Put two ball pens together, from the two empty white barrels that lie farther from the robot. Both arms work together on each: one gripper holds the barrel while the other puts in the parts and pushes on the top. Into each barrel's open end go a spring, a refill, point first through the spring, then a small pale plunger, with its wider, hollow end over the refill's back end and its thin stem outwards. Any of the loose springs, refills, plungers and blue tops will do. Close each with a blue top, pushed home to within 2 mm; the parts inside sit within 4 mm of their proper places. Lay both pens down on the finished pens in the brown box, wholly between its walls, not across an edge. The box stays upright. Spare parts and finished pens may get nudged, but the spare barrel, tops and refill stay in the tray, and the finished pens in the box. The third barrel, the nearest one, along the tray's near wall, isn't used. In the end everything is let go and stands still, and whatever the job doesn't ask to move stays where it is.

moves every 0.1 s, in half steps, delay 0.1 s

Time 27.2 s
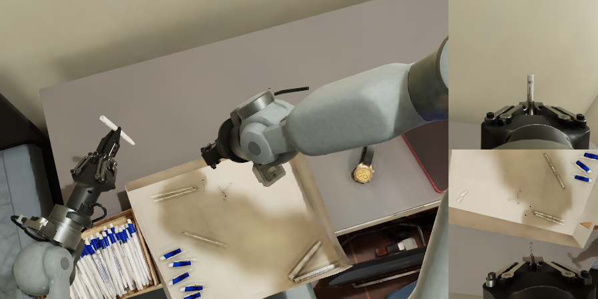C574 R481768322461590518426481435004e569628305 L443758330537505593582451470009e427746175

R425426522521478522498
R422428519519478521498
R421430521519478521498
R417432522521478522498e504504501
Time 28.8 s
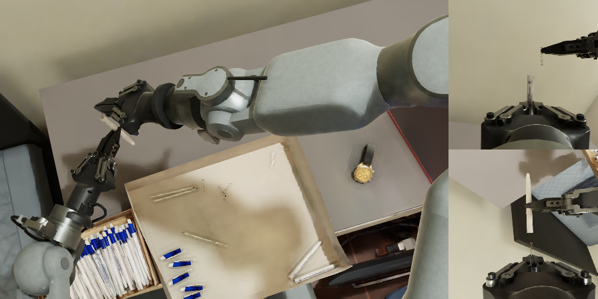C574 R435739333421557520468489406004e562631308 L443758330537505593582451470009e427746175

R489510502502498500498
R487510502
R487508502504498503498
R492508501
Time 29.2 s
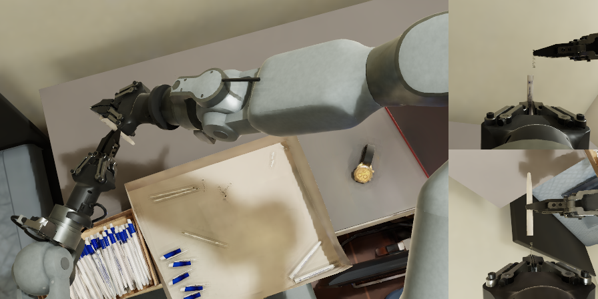C574 R432741334420556520470490405004e559633309 L443758330537505593582451470009e427746175

R498506502
hold
hold
hold
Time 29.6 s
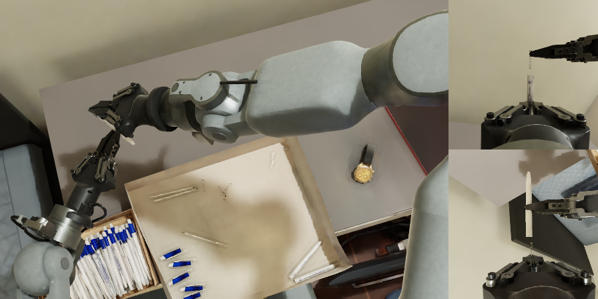C574 R432742334420556520470490405004e559634310 L443758330537505593582451470009e427746175

R504502503
R508508503
R510510502
R508510501
R509512497
R509514495
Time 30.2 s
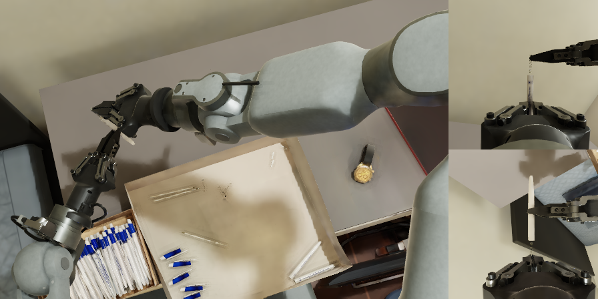C574 R433744334419556520470491405004e559635310 L443758330537505593582451470009e427746175

R511516496
R509514495
R509514495
R509514495
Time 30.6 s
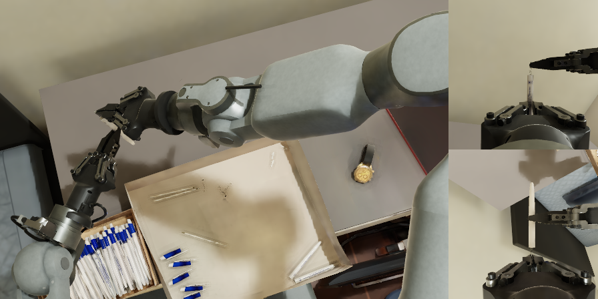C574 R435746333419556520470491405004e559636310 L443758330537505593582451470009e427746175

R507510497
R502504498
hold
hold
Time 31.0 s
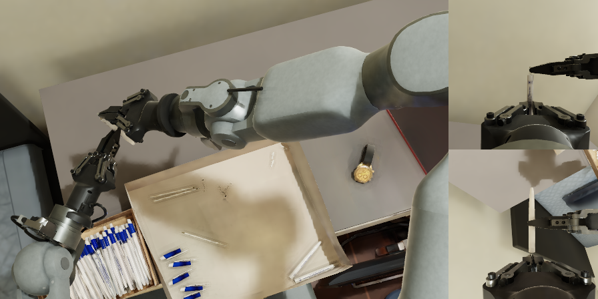C574 R435748333420556520470491405004e559637310 L443758330537505593582451470009e427746175

R502500500500500500514
R502500500500500500510
R500500498500500500507
hold
hold
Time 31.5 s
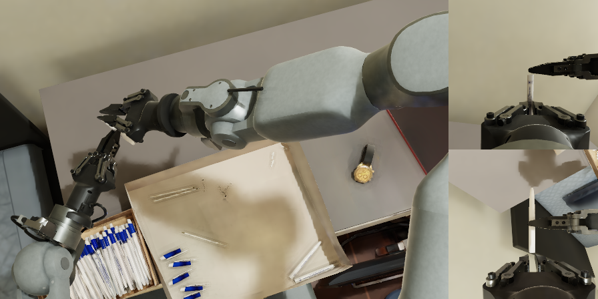C574 R435748333420556520470491405013e559636310 L443758330537505593582451470009e427746175

hold
R508486499
R516472499
R537460496
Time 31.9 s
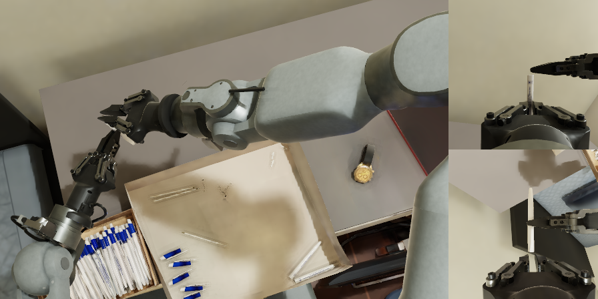C574 R437745332420556520470491405013e562634309 L443758330537505593582451470009e427746175

R554454493500498498500
R567462489501494492500
R568468492504492490500
R569472490504492489500
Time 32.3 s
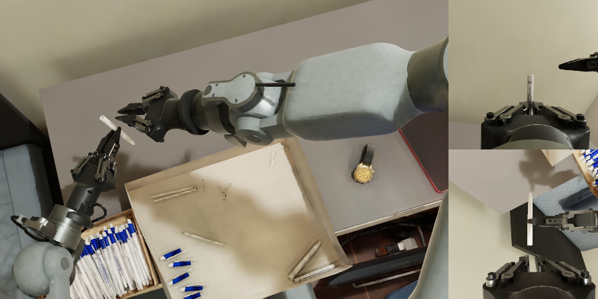C574 R449739329421560517474493404013e571627304 L443758330537505593582451470009e427746175

R545482496503496492500
R544486493503494494500
R562494482504490490500
R574494484504492489500
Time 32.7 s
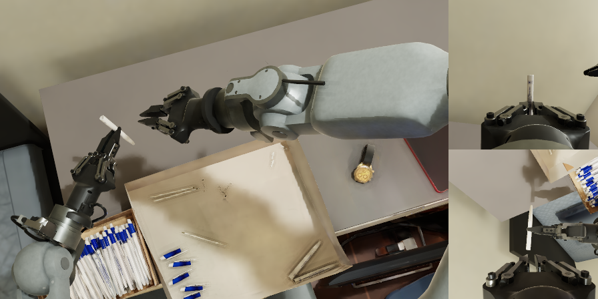C574 R460737327425564514480497402013e579622299 L443758330537505593582451470009e427746175

R546494492503496492500
R542504489503494492500
R555516477504490490500
R567522475502490488500e537494476
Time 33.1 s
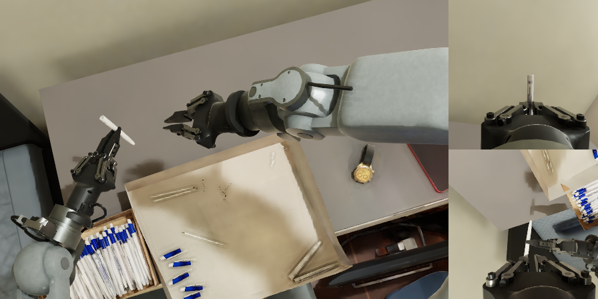C574 R471738323428569511485501401013e585618294 L443758330537505593582451470009e427746175

R543512485501496492500
R527524486501496492500
R528546477504490490500
R536562470502490486500
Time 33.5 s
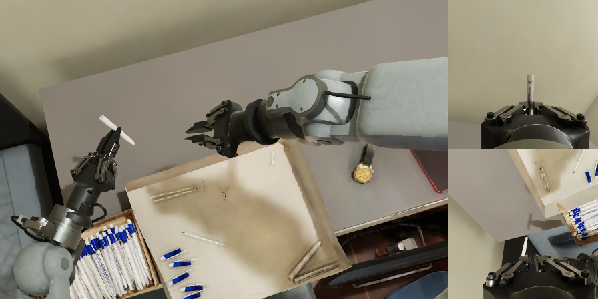C574 R478743319432573509491504400013e587618293 L443758330537505593582451470009e427746175

R524542478499494492500
R507544481501494492500
R499560480504492489500
R495572473502488486500
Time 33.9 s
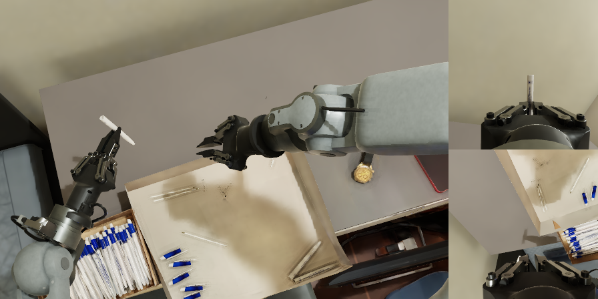C574 R481754315437577507496506400013e583620296 L443758330537505593582451470009e427746175

R495548481501492492500
R490548486501492492500
R482560487502490488500
R479572482502488486500
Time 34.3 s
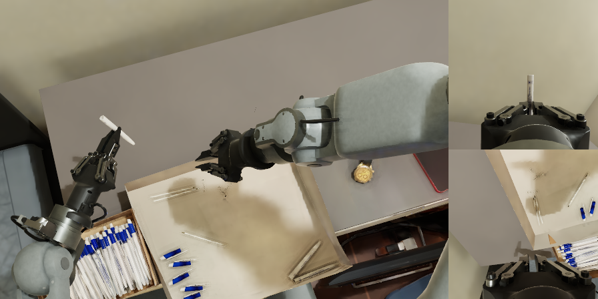C574 R479765312442581505503508400013e573624302 L443758330537505593582451470009e427746175

R484548487501492492500
R484548489501492492500
R477558492504490489500
R472570485504488487500
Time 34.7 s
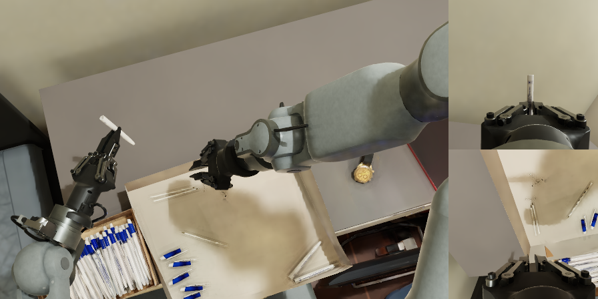C574 R476776311448585503509509401013e562630307 L443758330537505593582451470009e427746175

R480546488501492492500
R480548488501492492500
R477560494504492489500
R469570489504488487500
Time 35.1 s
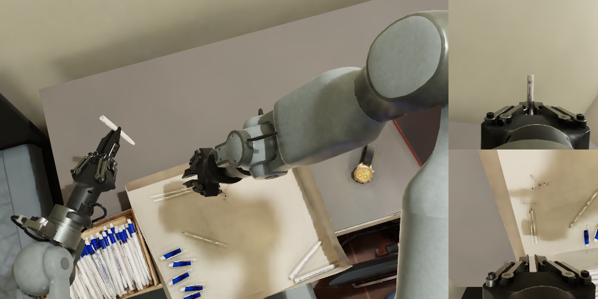C574 R472786309453588502515510402013e551637311 L443758330537505593582451470009e427746175

R479546490501492492500e474546512
R481542493501492494500e488548512
R482546497501494492500
R483548495501494492500
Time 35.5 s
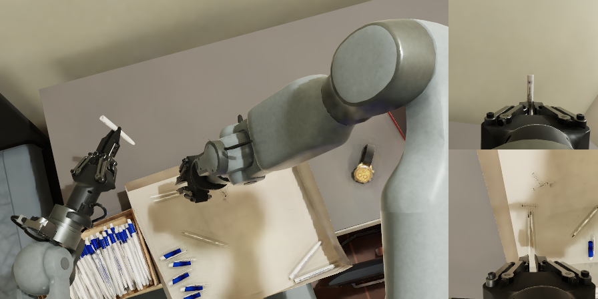C574 R468796308459591501522511403013e545646313 L443758330537505593582451470009e427746175

R485540491501494494500e487544506
R491528494501496494500e505540507
R492520497
R494518501500498500500
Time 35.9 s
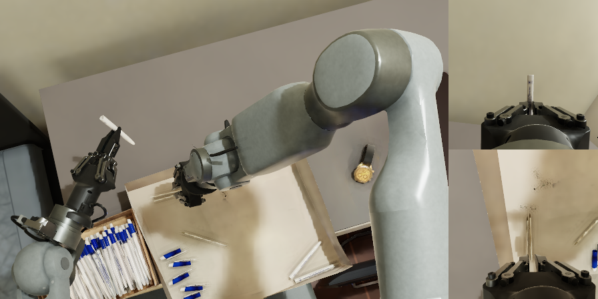C574 R466802307462593501525511404013e542652314 L443758330537505593582451470009e427746175

R498520500
R498518498e511530504
R498518498500498498500e517532505
R498516500
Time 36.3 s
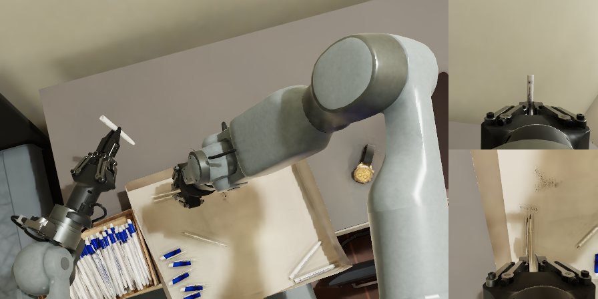C574 R465806307463593501527512404013e542656314 L443758330537505593582451470009e427746175

R496514501500500498500
R498508502
Re506510501
Re510508502
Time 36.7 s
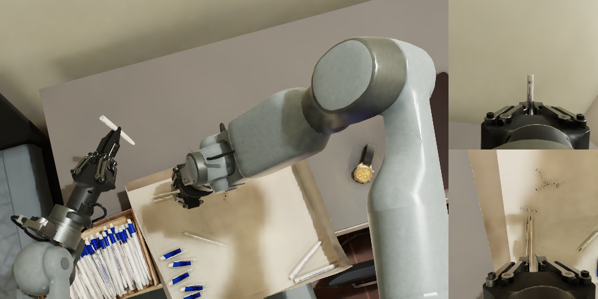C574 R465807307464593501527512405013e543659315 L443758330537505593582451470009e427746175

hold
hold
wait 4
R498512502
R497522506
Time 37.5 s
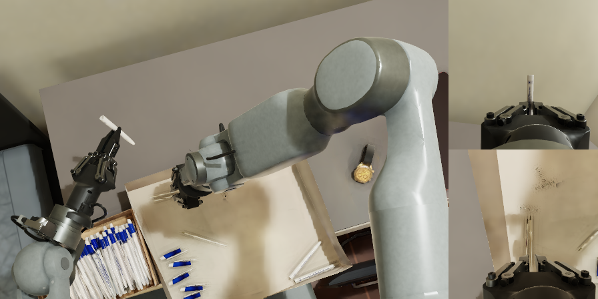C574 R465808308464593501527512404013e543661315 L443758330537505593582451470009e427746175

R495522503
R496518499e510528502
R498518498e514528500
R500516498
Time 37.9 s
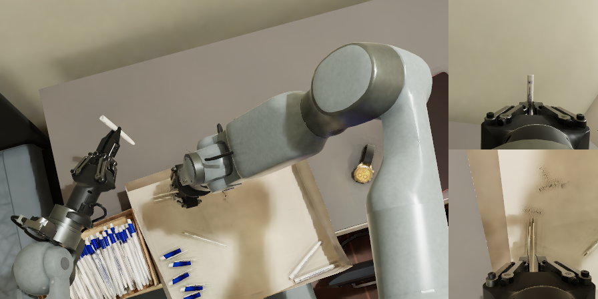C574 R464812308464593501527512405013e543665315 L443758330537505593582451470009e427746175

R502512500
R500510500
R498508498
R498508498e514520500
